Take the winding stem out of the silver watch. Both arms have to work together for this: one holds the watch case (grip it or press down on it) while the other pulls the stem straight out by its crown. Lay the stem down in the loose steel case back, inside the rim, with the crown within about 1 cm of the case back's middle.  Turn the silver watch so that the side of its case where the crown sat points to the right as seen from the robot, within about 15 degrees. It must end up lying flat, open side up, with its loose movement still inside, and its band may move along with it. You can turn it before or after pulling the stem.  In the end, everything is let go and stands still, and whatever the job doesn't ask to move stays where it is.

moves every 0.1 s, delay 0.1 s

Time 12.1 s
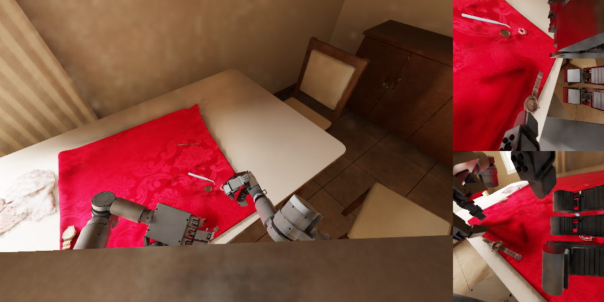C552 R497665331406531488479418447007e582629245 L469672295503599513599495511055e413628248 E500550

R500503500e500503500 L500502500e500503499
R500503500e500504500 L500502500e500504499
R500503500e500505500 L500503500e500505499
R500503500e500506500 L500503500e501506499
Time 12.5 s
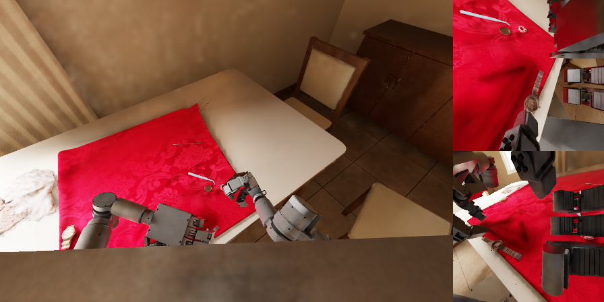C552 R494661329406531489479418448007e578625242 L466669293503599513599495510055e409624248 E500550

R500503500e500504500 L500504500e500505499
R500502500e500503500 L499503500e500504499
R500502500e500504500 L500503500e500504499
R500503500e500505500 L500503500e500505499
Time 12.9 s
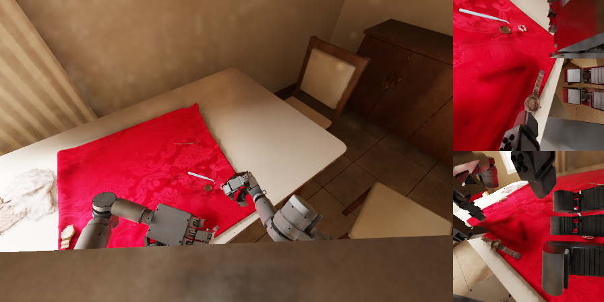C552 R494661329405531490479417448007e578625242 L466668293503599512599495510055e409624248 E500550

R500503500e500506500 L500502501e501506499
R500504500e500505500 L500503500e501505499
R500503500e500504500 L500503499e500504499
R500503500e500505500 L500503500e500505499
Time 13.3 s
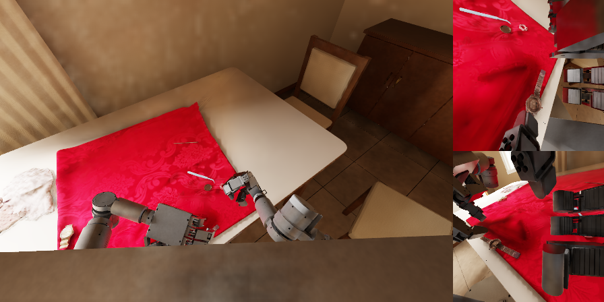C552 R496662330406531488479417448007e581626244 L468669294503599512599495511055e412626247 E500550

R500503500e500506500 L500503500e500506499
Re500503499 L500502501e500503499
Re500501499 Le500501499
Re500501500 Le500501499
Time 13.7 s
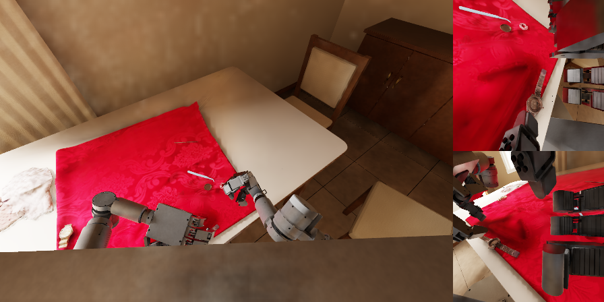C552 R496661330406531488479418447007e581626244 L468669294503599513599496511055e412625248 E500550

Re500501500 Le500501499
Re500501500 Le500501499
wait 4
L503508501
L505515502
L506519502499501500500
L507521502
L504518501
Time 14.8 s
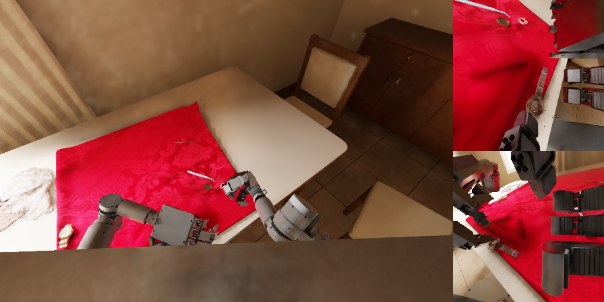C552 R496661330406531488479418447007e581626244 L471676295504599512599495511055e412625250 E500550

L501514501
L500508500
L500502500
hold
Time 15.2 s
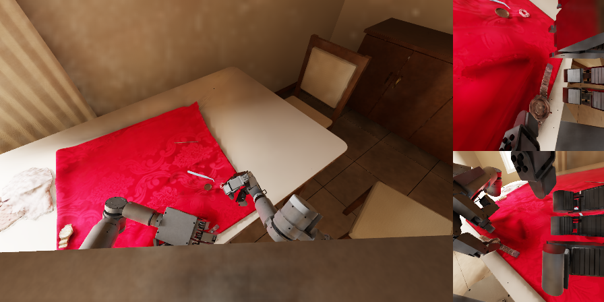C552 R496661330406531488479418447007e581626244 L471680295504599512599495511055e411624253 E500550

hold
L500502500500501500500
L500503500
L500502501501501500500
L500503501
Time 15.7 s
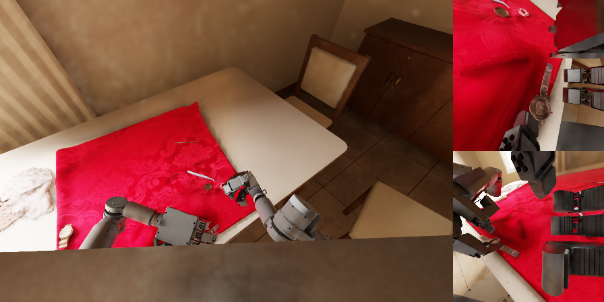C552 R496661330406531488479418447007e581626244 L471680295504599512599495509056e411624253 E500550

L500502501
L500502500
L500503500
L500503500
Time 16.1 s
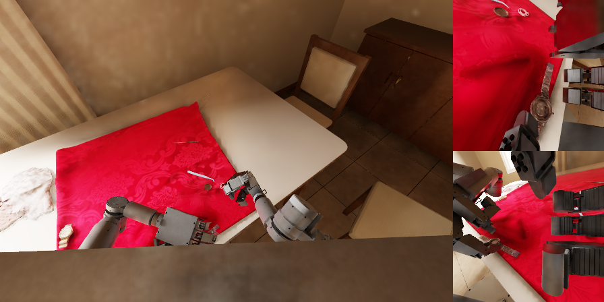C552 R496661330406531488479418447007e581626244 L471681295504599512599495509056e411624254 E500550

L500503500
L500503500
L500503500
L500502500
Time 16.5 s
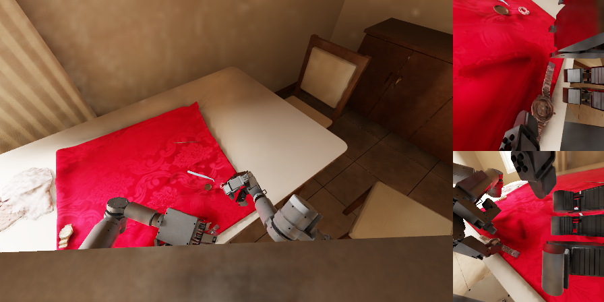C552 R496661330406531488479418447007e581626244 L471682295504599512599495509056e411623254 E500550

L500502500
L500503500
L500503500
L500503500
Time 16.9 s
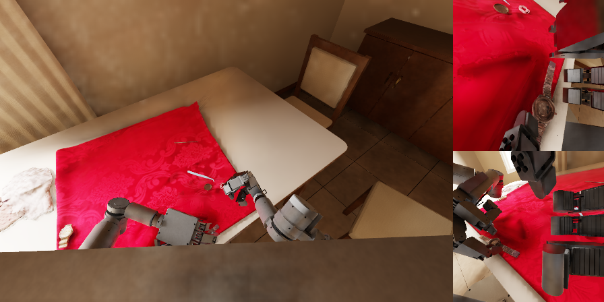C552 R496661330406531488479418447007e581626244 L471683295504599512599495509056e411623255 E500550

L500503500
L500502500
L500502500
L500503500
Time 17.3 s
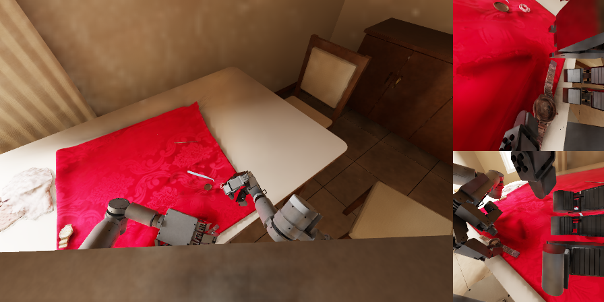C552 R496661330406531488479418447007e581626244 L471684295504599512599495509056e411623255 E500550

L500503500
hold
L500502500
L500503500
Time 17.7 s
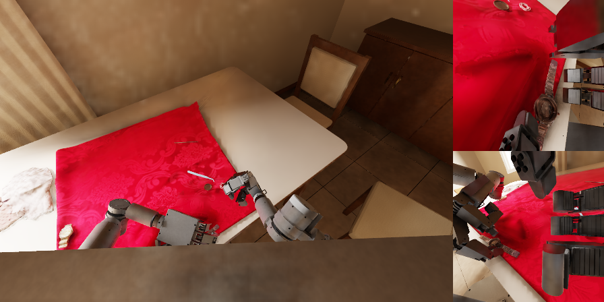C552 R496661330406531488479418447007e581626244 L471684295504599512599495509056e411623256 E500550

L500502500
L500502500
L500503500
hold
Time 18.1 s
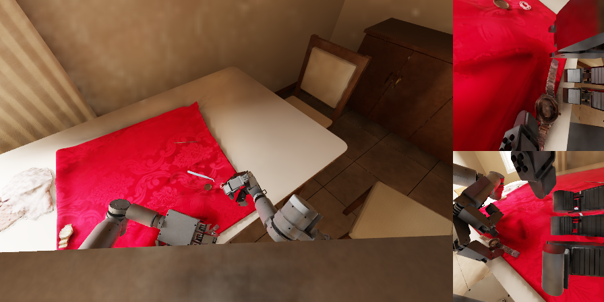C552 R496661330406531488479418447007e581626244 L471685295504599512599495509056e411623256 E500550

hold
L500502500
L500502500
L500500500
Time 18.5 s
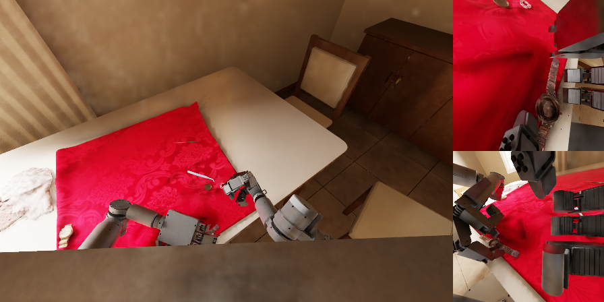C552 R496661330406531488479418447007e581626244 L471686295504599512599495509055e410623256 E500550

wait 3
L500500501
L500499501
L500499501
L500500501
L500501501500500500495
L500501501500500500495
L500501501500500500496
L500502500
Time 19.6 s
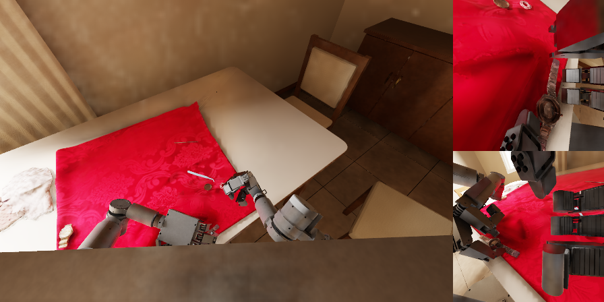C552 R496661330406531488479418447007e581626244 L471686296504599512599495509050e410623257 E500550

L500502500500500500494
L500502500
L500502500500500500496
L500502501
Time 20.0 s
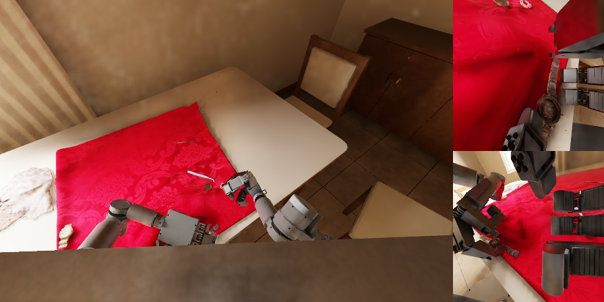C552 R496661330406531488479418447007e581626244 L471686295504599512599495509039e410623257 E500550

L500502501500500500494
hold
L500501500500500500496
hold
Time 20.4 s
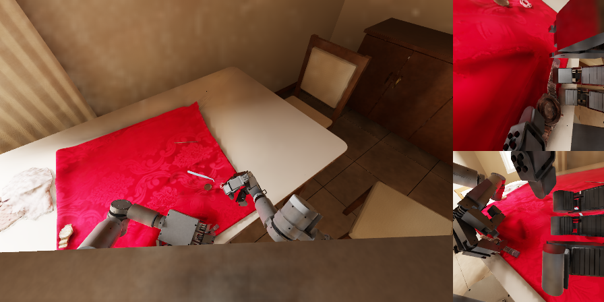C552 R496661330406531488479418447007e581626244 L472686296505599512599494509029e410622258 E500550

hold
L500500500500500500505
hold
hold
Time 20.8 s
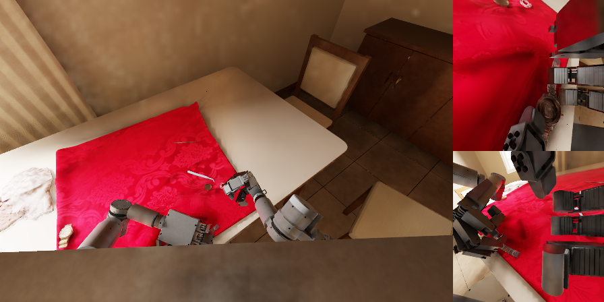C552 R496661330406531488479418447007e581626244 L472686296505599512599494509027e410622258 E500550

hold
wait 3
L498497504500497500500
L497493507500493500500
L496494510500488500505
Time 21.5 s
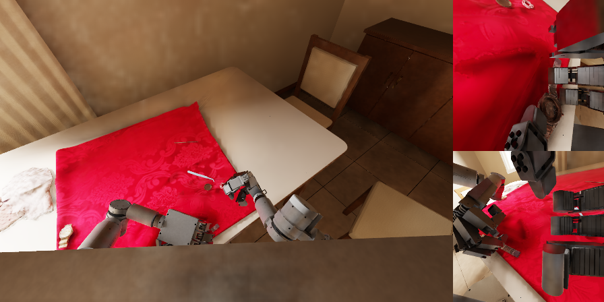C552 R496661330406531488479418447007e581626244 L470685297503599513599495513026e411623254 E500550

L496497511500485499500
L495498515500481499500
L493497518499478499500
Re496500495 L493497519499476498500
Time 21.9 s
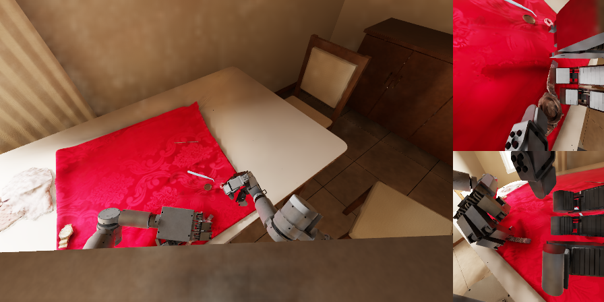C552 R496661330406531488479418447007e580626244 L468684304500599513591494540025e415626243 E500550

Re495499494 L494497518499475497500
L496496516499474496500
L497496514499475495500
L499495512499475494500
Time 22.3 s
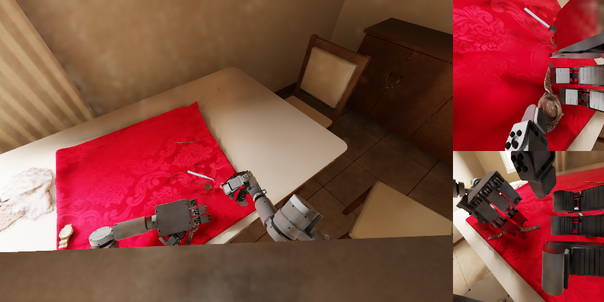C552 R496661331406531488479418447007e580626243 L466682311501599512570490571025e425624232 E500550

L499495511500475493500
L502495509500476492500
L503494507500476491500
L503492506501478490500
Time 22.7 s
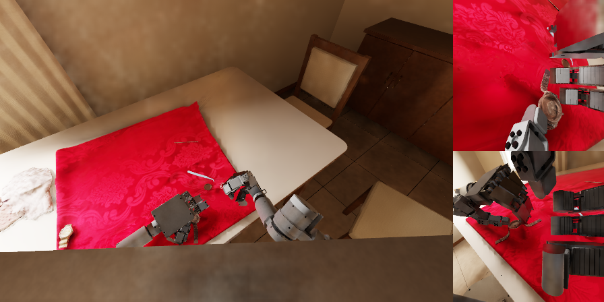C552 R496661331406531488479418447007e580626243 L466679316506599516538483591025e438619224 E500550

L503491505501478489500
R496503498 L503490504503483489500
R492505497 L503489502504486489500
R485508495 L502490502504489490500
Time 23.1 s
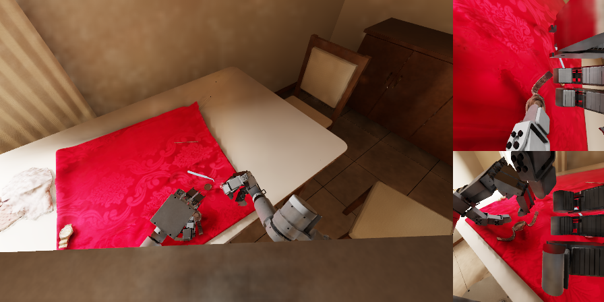C552 R495662330406531489479418447007e578625242 L467675318517596523509475596023e447613223 E500550

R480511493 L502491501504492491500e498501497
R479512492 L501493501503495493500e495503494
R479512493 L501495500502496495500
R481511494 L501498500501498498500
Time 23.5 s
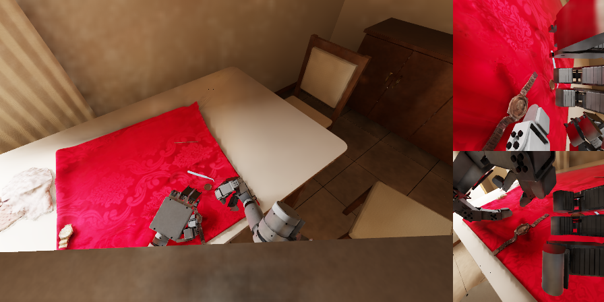C552 R487667327406531489479417448007e572623242 L467672318524592529497470595023e448612222 E500550

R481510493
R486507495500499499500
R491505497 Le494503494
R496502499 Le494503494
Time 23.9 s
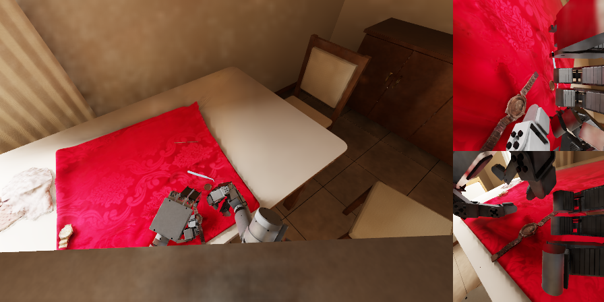C552 R481671324406532488479417448007e568622243 L468671319525592530497470595023e447612222 E500550

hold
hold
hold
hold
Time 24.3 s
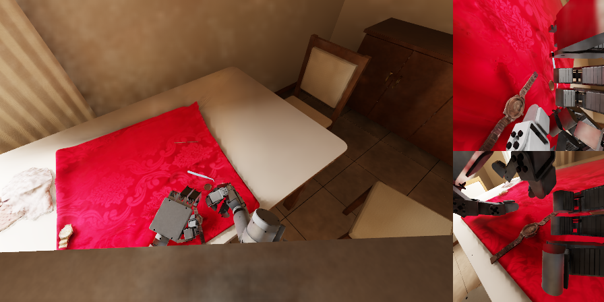C552 R480671324406532488479417448007e567621243 L468672318525592530497470595023e446613221 E500550

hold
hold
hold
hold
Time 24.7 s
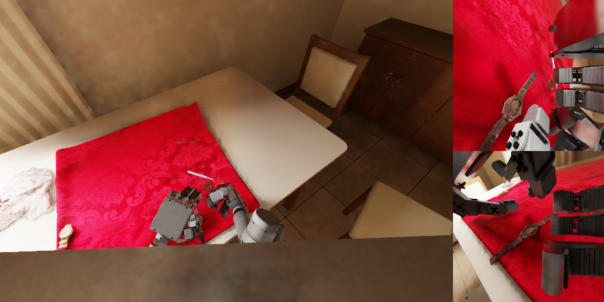C552 R480671324406532488479417448007e568622243 L468672318525592530497470595023e446613221 E500550

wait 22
R510498504 L500498500500500500534
R520494509 L500496500500500500534
R523493510 L499499499498502504515
R522493510 L499502498497504507500
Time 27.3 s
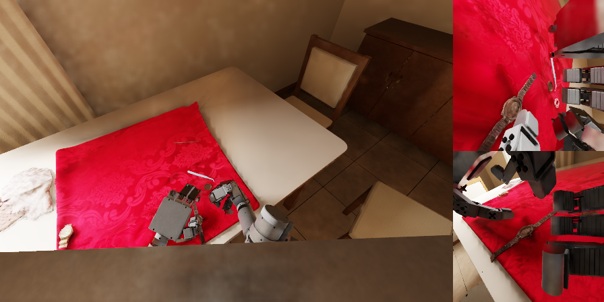C552 R486668327406532487480418447007e572623243 L467671318523593529498471596054e446612219 E500550

R523494510 L499504496494508512500e494499482
R524493510 L499506494492511517500e491500478
R518495508 L498507493492511519500
R511497505 L498507494492511519500
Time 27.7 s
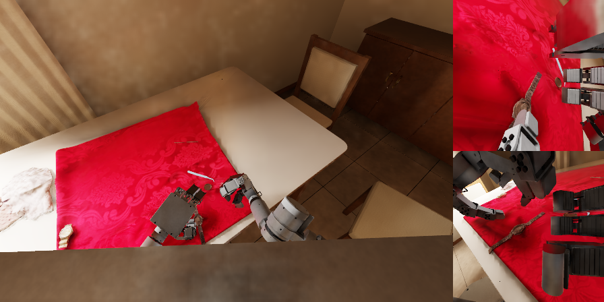C552 R495665331406531487480418447007e578625243 L467672317505598516517483597054e445612214 E500550

R506499502 L498512495493509516500
L498518497495507512500
L499516499498504505500e490507502
L500512500e493506502
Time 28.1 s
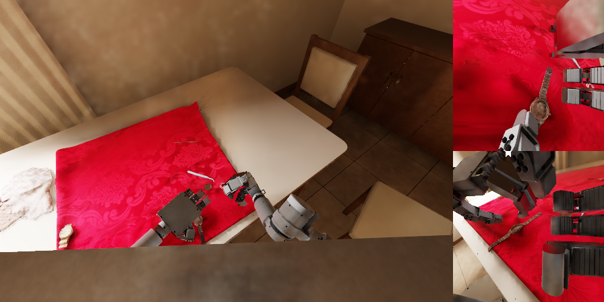C552 R496665332406531487480418447007e580626244 L467678315490599508529495596054e442613212 E500550

L500507500
hold
hold
hold
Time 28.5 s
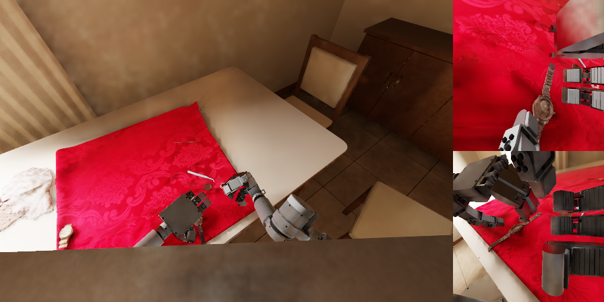C552 R496665332406531487480418447007e580626244 L467680315490599508529495596054e441614213 E500550

hold
L500501501
L500502501
L500502501
L500503501500501500500
L500502501
L500502501
